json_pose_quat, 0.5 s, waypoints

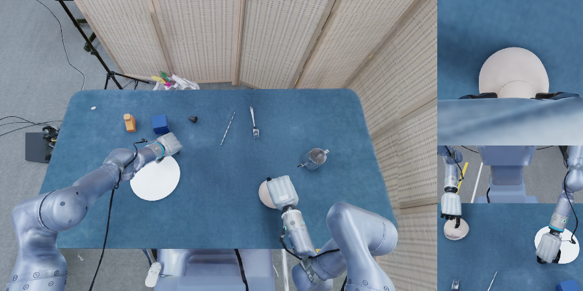R 362 -236 62, 2 0 -100, 93 38 2, 47, tips -14 99 109, -31 142 133, -29 79 78, -42 81 65, -57 77 56. L 508 205 24, -27 27 -92, 66 -65 -38, 68, tips 14 79 128, 30 136 145, 31 72 91, 42 74 73, 59 72 65. Camera 226 -25 849, 38 2 -93, 3 -100 -1
{"right": {"position": [0.362, -0.236, 0.062], "rotation": [0.008, 0.559, 0.829, 0.004], "gripper": 0.047, "thumb": [-0.014, 0.099, 0.109], "index": [-0.031, 0.142, 0.133], "middle": [-0.029, 0.079, 0.078], "ring": [-0.042, 0.081, 0.065], "little": [-0.057, 0.077, 0.056]}, "left": {"position": [0.508, 0.205, 0.024], "rotation": [0.180, -0.905, -0.378, 0.075], "gripper": 0.068, "thumb": [0.014, 0.079, 0.128], "index": [0.030, 0.136, 0.145], "middle": [0.031, 0.072, 0.091], "ring": [0.042, 0.074, 0.073], "little": [0.059, 0.072, 0.065]}}

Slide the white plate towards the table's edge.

{"right": {"position": [0.359, -0.236, 0.058], "rotation": [0.001, 0.558, 0.830, -0.001], "gripper": 0.000, "thumb": [-0.015, 0.099, 0.109], "index": [-0.031, 0.141, 0.133]}, "left": {"position": [0.497, 0.211, 0.024], "rotation": [0.182, -0.904, -0.379, 0.077], "gripper": 0.069, "index": [0.030, 0.137, 0.145]}}
